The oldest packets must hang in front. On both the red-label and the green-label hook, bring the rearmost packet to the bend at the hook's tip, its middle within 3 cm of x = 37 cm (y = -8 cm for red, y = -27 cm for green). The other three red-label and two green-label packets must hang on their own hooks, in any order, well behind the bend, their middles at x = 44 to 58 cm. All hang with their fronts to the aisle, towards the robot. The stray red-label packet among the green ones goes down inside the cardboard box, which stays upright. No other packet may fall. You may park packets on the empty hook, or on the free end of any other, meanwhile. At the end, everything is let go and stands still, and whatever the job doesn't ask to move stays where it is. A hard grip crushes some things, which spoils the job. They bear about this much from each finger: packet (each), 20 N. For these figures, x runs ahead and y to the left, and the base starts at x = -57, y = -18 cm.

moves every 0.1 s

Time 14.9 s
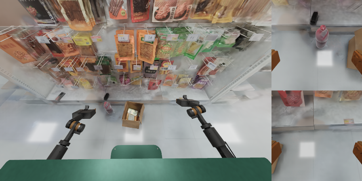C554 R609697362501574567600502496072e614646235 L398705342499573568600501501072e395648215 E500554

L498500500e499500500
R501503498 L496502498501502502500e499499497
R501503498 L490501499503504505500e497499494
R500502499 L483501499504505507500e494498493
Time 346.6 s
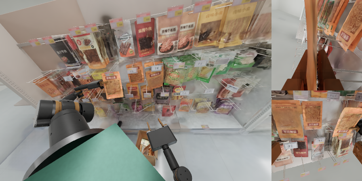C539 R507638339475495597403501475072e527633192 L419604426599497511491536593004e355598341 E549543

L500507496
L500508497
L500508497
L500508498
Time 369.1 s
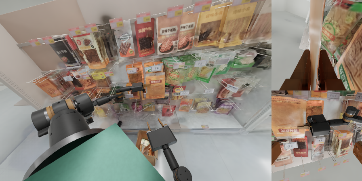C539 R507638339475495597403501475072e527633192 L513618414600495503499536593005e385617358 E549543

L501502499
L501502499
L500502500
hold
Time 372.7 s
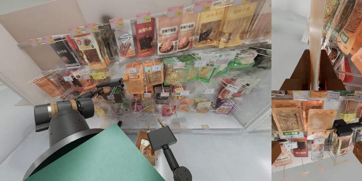C539 R507638339475495597403501475072e527633192 L467606424600494500502536593005e366604353 E549543

L500503501
L500503501
L500503500
L500502500
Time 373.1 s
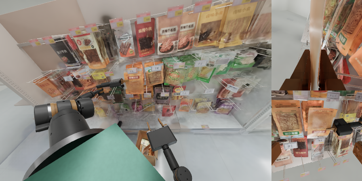C539 R507638339475495597403501475072e527633192 L467607425600494501501536593005e367605353 E549543

L500502500
L501502500
L501502500
L500501501
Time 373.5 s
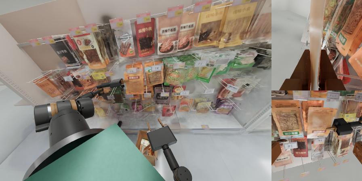C539 R507638339475495597403501475072e527633192 L467608425600494501501536593005e367605353 E549543

L500501502
L501500502
L501500502
L501501502
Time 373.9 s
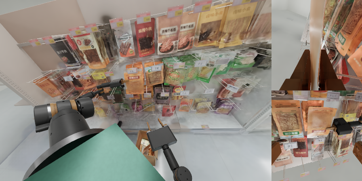C539 R507638339475495597403501475072e527633192 L467608426600493501501536593005e367605353 E549543

L501500502
L500500502
hold
hold
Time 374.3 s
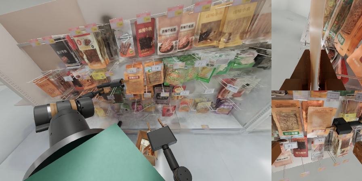C539 R507638339475495597403501475072e527633192 L467608426600494501501536593005e368605354 E549543

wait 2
L501501502
L501503504
L501504509505500499500
L501503512510500499500
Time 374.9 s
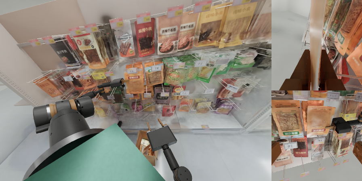C539 R507638339475495597403501475072e527633192 L468609429600493500502531595005e370605356 E549543

L501500509507500499500
L501500509507500499500
L501503512510500499500
L502501509507500499500
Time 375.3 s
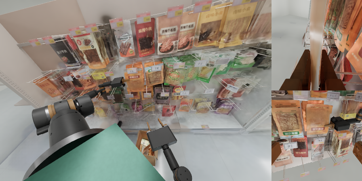C539 R507638339475495597403501475072e527633192 L468610433600492499502519598005e374606360 E549543

L502499509507500499500
L501501513511500499500
L502499509507500499500
L501499507507500499500
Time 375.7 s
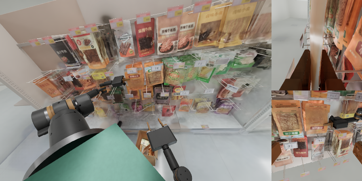C539 R507638339475495597403501475072e527633192 L468611437600491498502507600005e378605364 E549543

L501500508511500499500
L501499508507500499500
L501499507
L501499504500500500515
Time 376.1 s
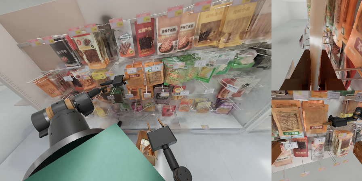C539 R507638339475495597403501475072e527633192 L468611440599490498502499600008e382605367 E549543

L500499501500500500515
L500500500500500500508
hold
hold
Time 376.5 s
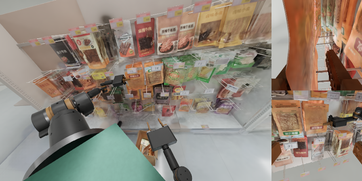C539 R507638339475495597403501475072e527633192 L468611440599490498502499600020e382605367 E549543

hold
L494500500
L488501500
L486502501
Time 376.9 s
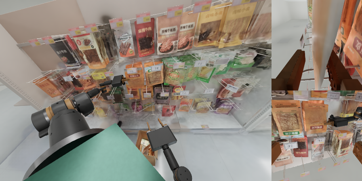C539 R507638339475495597403501475072e527633192 L465612440599490497503499600020e381605367 E549543

L487502501
L487501501
L486501501
L487501501
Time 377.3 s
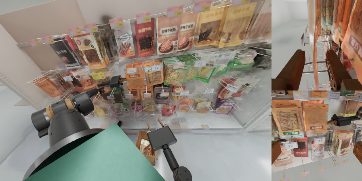C539 R507638339475495597403501475072e527633192 L460612440599490497503499600020e380603367 E549543

L488501501
L493501500
L480490500
L464478501
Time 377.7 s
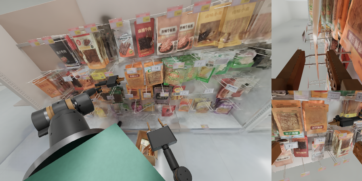C539 R507638339475495597403501475072e527633192 L452609440599490497503499600020e378602367 E549543

L477487502
L494498501
hold
hold
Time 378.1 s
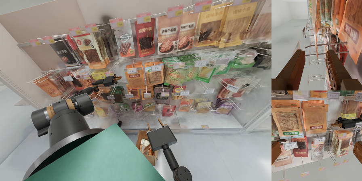C539 R507638339475495597403501475072e527633192 L448607441599490497503499600020e376599367 E549543

hold
L501503496e498504495
L501511484499500499500e493513484
L499519469497500497500e486523469
L494522457497499497500e481529454
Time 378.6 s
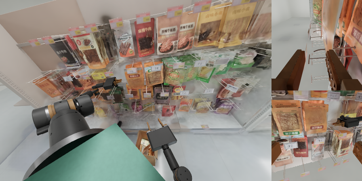C539 R507638339475495597403501475072e527633192 L448612431599488497503501600020e372606357 E549543

L487520450498497498500e476528441
L479515447499495500500e473522432
L475509448500493502500e473514430
L474501453501493503500e476506434
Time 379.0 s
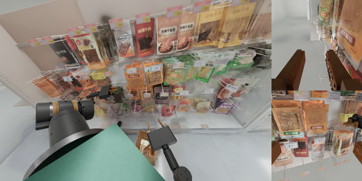C539 R506638339474495597403501474072e527633192 L440616410599488505495501600020e362614331 E549543

L478499464501495503500e482499449
L486498478501496502500e489497468
L494500493e496499487
L498501498
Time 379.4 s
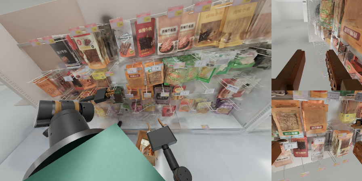C539 R506638339474495597403501474072e527633192 L435616402599490510490500600020e358614318 E549543

hold
hold
hold
hold
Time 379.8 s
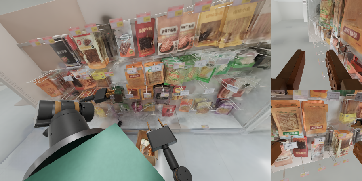C539 R506638339474495597403501474072e527633192 L435616402599490510490500600020e358614318 E549543

hold
hold
hold
hold
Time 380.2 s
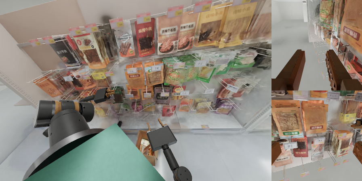C539 R506638339474495597403501474072e527633192 L435616402599490510490500600020e358614318 E549543

hold
hold
hold
hold
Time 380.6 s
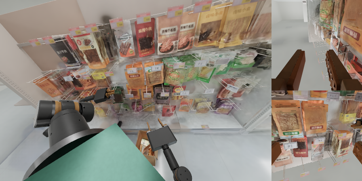C539 R506638339474495597403501474072e527633192 L435616402599490510490500600020e358614318 E549543

done
